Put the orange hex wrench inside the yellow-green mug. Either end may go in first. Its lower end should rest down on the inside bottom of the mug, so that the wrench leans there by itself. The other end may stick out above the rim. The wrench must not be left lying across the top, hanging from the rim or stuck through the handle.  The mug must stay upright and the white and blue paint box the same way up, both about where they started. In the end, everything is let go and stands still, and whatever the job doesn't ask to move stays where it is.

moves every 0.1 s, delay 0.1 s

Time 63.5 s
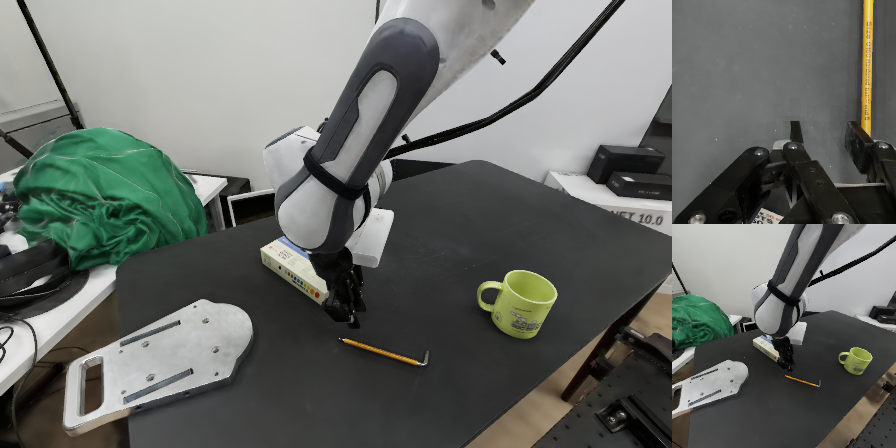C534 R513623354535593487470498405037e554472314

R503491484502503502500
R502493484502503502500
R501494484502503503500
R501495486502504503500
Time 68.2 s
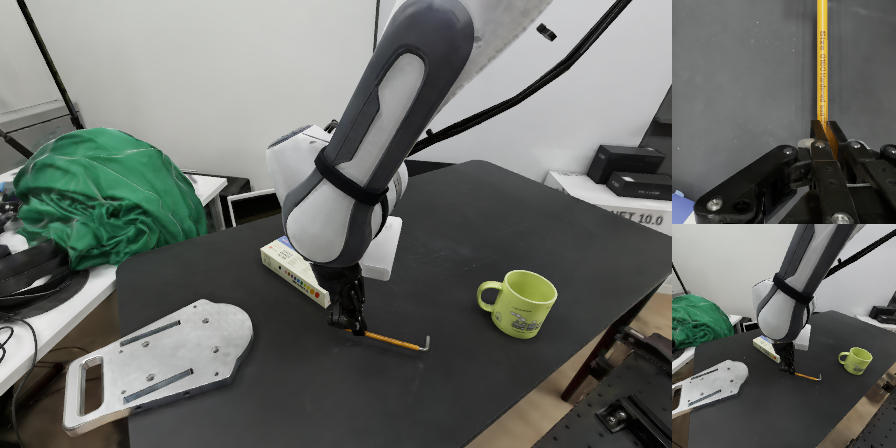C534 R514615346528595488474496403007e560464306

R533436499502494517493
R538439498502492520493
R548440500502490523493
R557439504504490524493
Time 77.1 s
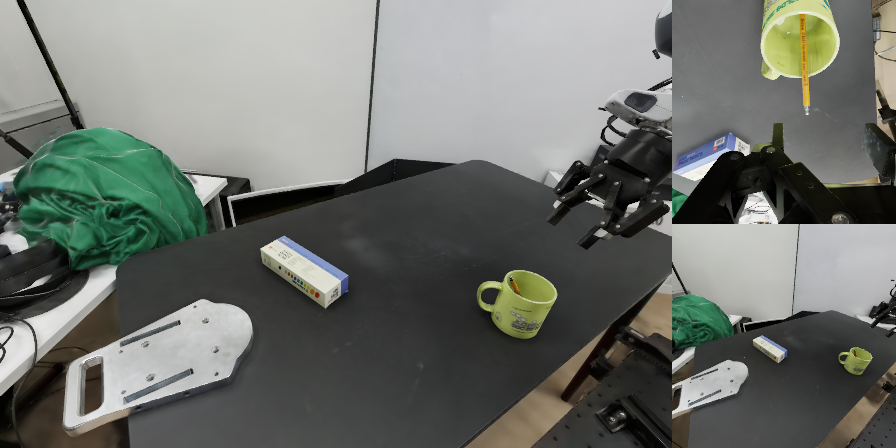C534 R591577358450586489521500402062e613449268

hold
hold
R500499502
R500499502
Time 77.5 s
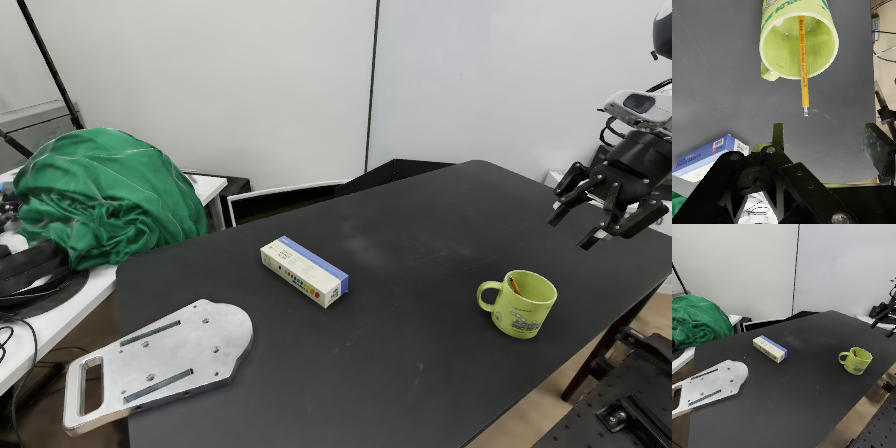C534 R591577358451586489521499402062e613449269

hold
hold
hold
hold
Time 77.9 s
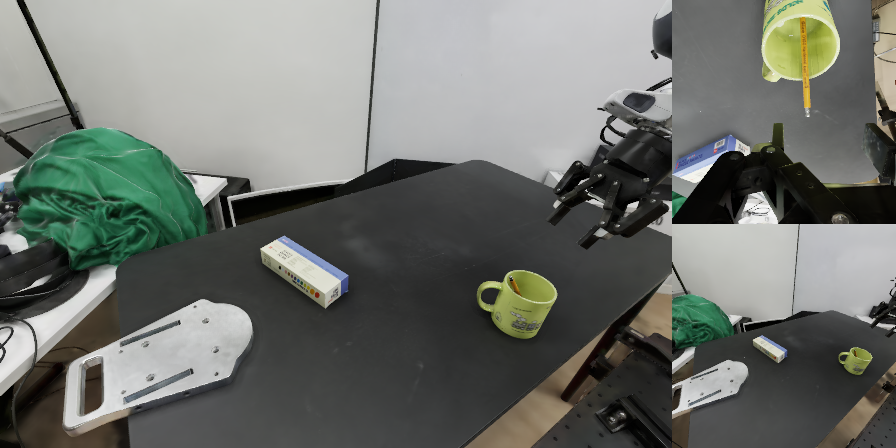C534 R592577358451586489521499402062e613449269

hold
hold
hold
hold
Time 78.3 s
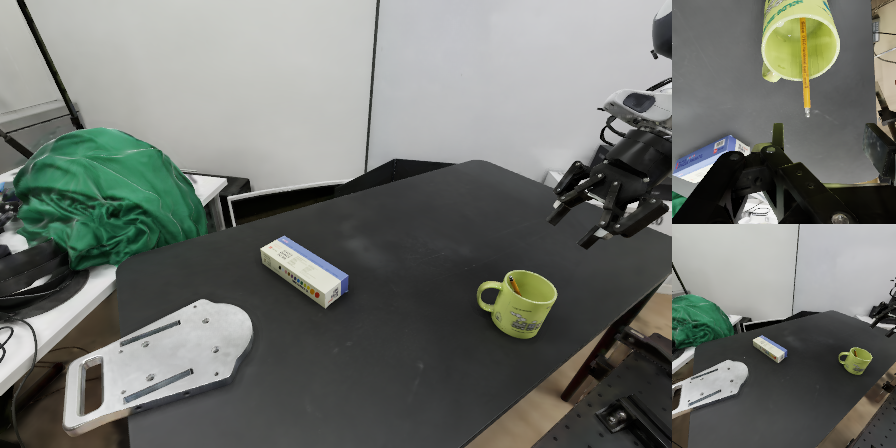C534 R591577358451586489521499402062e613449269

hold
hold
hold
hold
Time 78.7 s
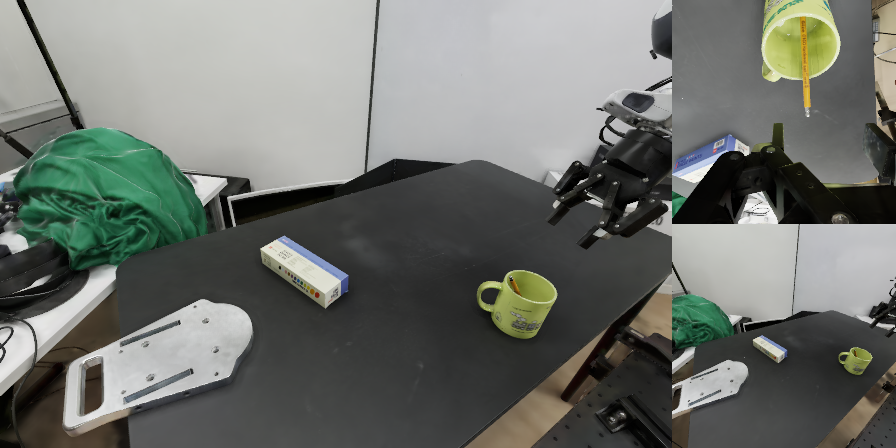C534 R591577358451586489521499402062e613449269

hold
hold
hold
hold
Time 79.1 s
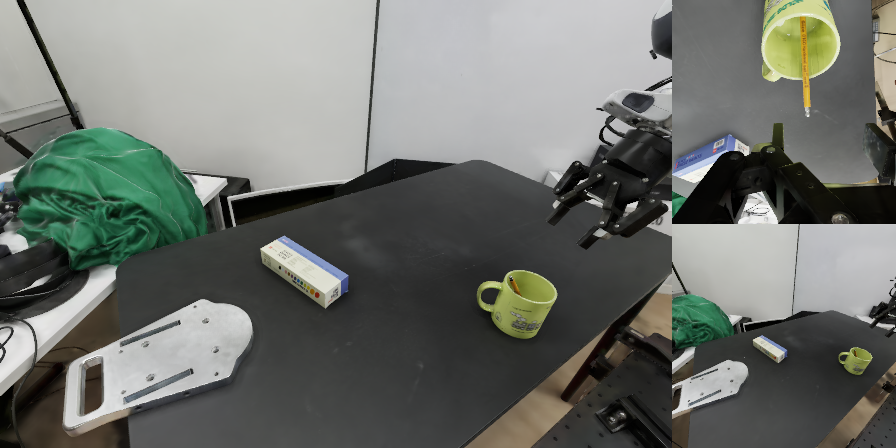C534 R591577358451586489521499402062e613449269

done
